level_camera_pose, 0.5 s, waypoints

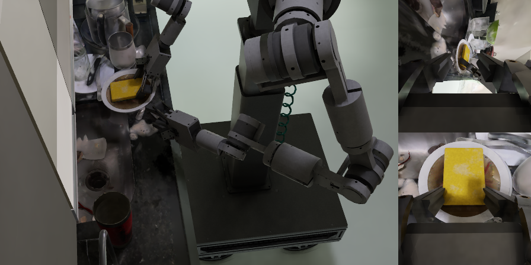R -202 1225 1086, -47 88 -7, -17 -1 98, 64. L -134 1148 907, -64 41 65, -28 -91 29, 47. Base. Camera 1429, 0 81 59, 100 0 0
R450806522453588493483499598064 L467787477436541565472409529047 B500500500

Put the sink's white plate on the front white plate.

R450804522454589493483499599074 L466787477436541565472409529048
